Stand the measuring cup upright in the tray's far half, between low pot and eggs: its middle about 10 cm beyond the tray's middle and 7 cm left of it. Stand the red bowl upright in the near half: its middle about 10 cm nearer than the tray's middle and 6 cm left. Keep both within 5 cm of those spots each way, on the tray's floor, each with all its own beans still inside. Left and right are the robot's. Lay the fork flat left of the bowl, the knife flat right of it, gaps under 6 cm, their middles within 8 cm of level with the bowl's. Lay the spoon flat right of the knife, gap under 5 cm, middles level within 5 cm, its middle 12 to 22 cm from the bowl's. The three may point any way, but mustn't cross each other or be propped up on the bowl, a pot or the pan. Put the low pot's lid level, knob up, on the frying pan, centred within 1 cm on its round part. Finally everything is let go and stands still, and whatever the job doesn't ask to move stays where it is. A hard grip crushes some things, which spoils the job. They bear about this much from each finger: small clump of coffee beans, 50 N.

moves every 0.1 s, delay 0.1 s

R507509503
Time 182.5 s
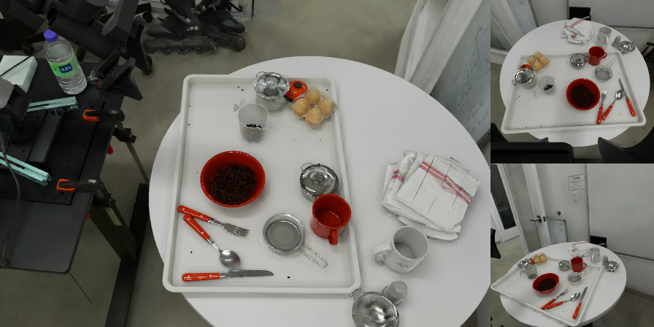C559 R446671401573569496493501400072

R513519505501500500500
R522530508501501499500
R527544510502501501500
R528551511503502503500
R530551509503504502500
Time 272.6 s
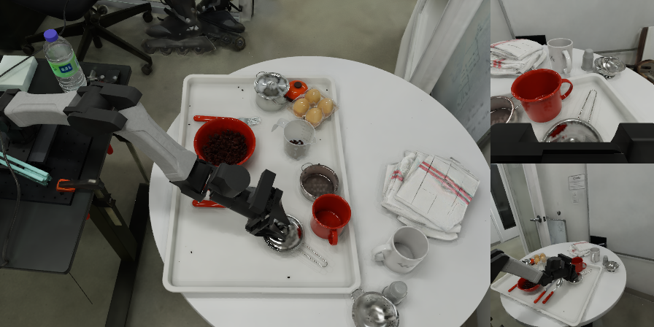C559 R523744352589536471468501405039

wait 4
R505476499499500497500
R510453497497500493500
R510442497497500492500
R509431497497500492500
R501423502498499494500
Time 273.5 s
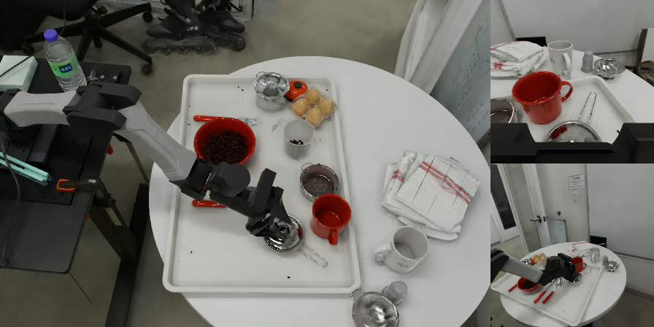C559 R523741352589534470468501405039

R490425508499499498500
R475439520501497505500
R464457530502496511500
R460476537503495516500
R459489541504494518500
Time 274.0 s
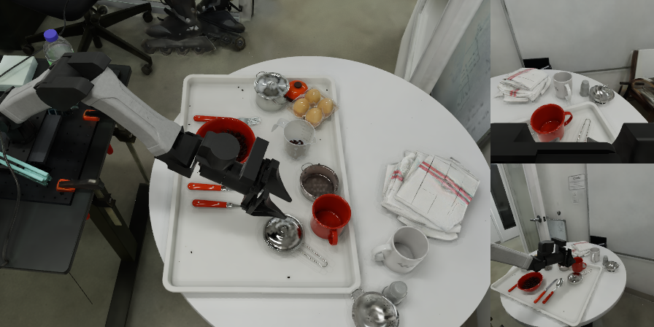C559 R520714353591529470468501405039

R461495543503493519500
R459499544503493520500
R458498543503492520500
R456496543503492520500
R465498533503494516500
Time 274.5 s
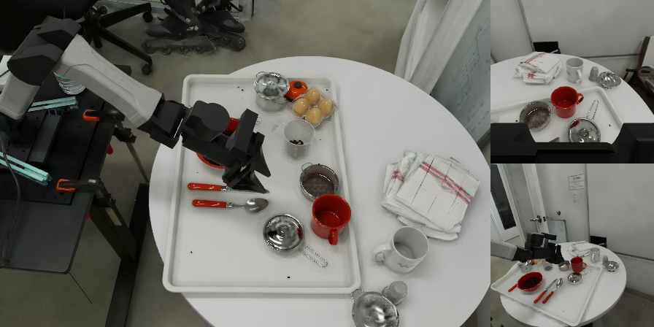C559 R508709366586545477474499403039

R463499534503494517534
R459501537503493518534
R453501542503492520521
R461500535502494516500
R462497535502493516500
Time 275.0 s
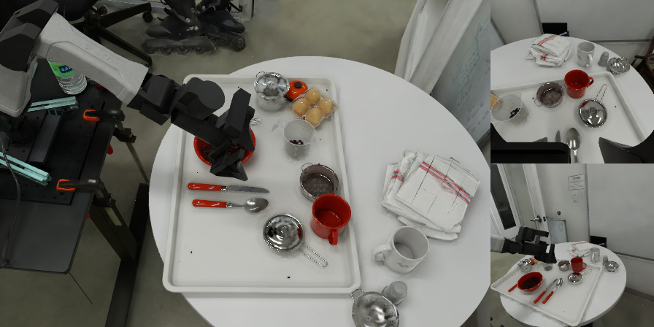C559 R499706376580558483480499402075

R458498535502494517500
R454496538503493519500
R454489541503492518500
R455484542503492517500
R457481541502493516500
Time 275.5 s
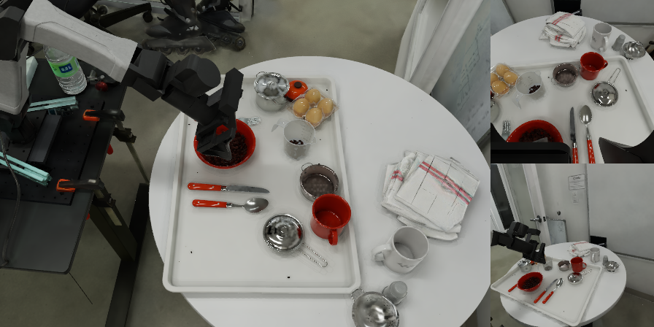C559 R489705388570570491488499401075

R458481539502493516500
R459484534502494515500
R460488528502496514500
R464492521502497512500
R471497516502499511500
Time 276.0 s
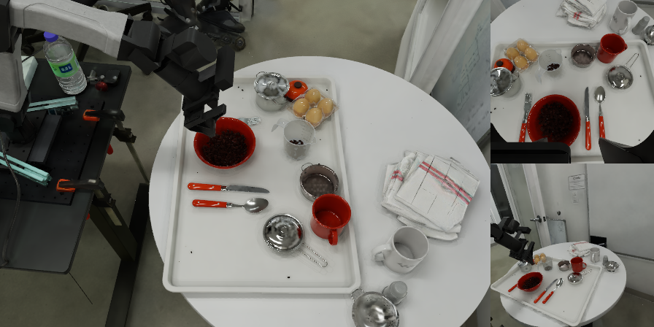C559 R479702400559581497496499400075

R478500511502499509500
R483501509502500507500
R485503509501500506500
R486505509501500506500
R486508509501499507500
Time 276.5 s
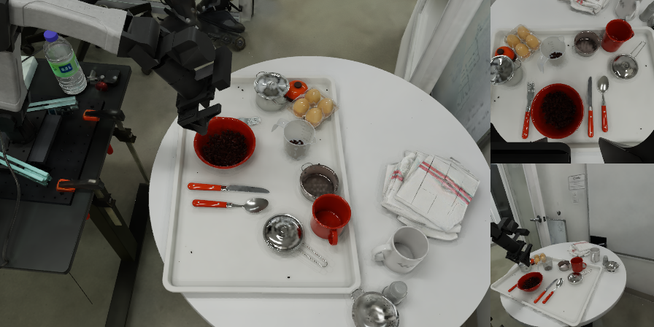C559 R474703402553585498497500400075

R486510509501499508500
R486512508501499508500
R487511508501499507500
R488510508501499507500
R488509508501500506500
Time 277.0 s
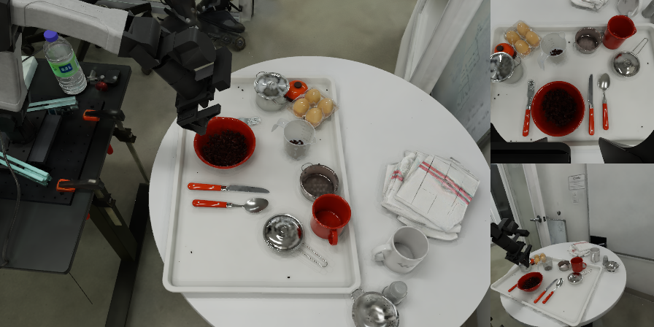C559 R474704403551586498497500400075

R488509508501500506500
R489508507501500506500
R489508507501499506500
R490508506501499505500
R492506503501500504500
R495504502
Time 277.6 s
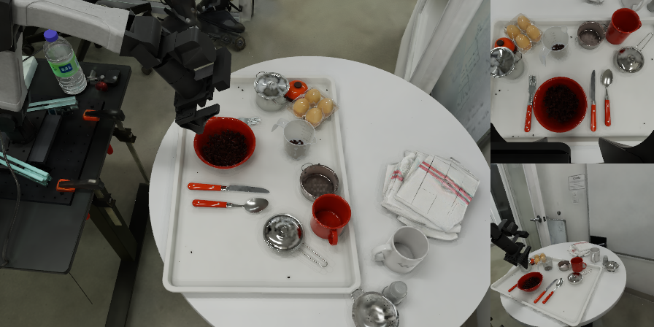C559 R472705404548588499498500400075

R497503501
R498502501
R499502500
hold
hold
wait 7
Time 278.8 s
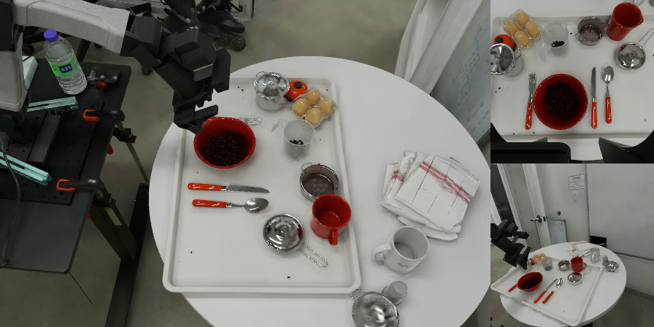C559 R471706404547588499497500400075

hold
hold
hold
hold
hold
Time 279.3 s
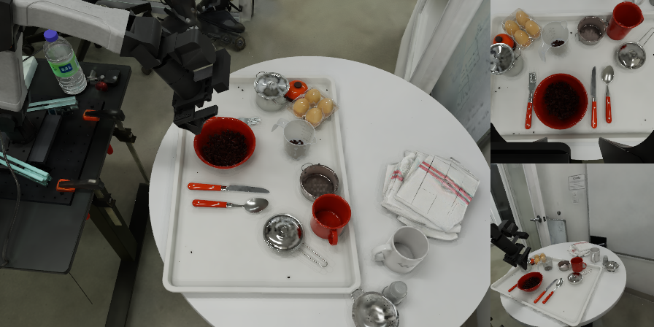C559 R470706404546589499497500400075

done
